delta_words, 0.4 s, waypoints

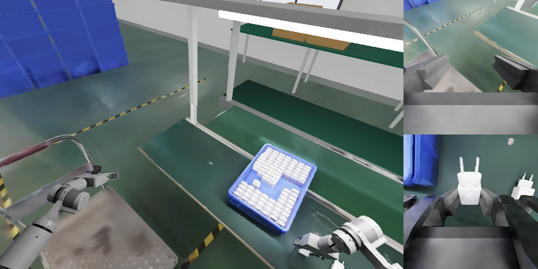R 429 894 269, 15 96 24, 87 -1 -49, 36. L -470 795 587, 1 67 74, 100 0 -2, 74. Base. Camera 956, 0 68 74, 100 0 0

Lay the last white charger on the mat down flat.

R right 5 down 1 near 4 tipnear 22 cw 7 tipleft 15 close 10 L right 0 B500500500
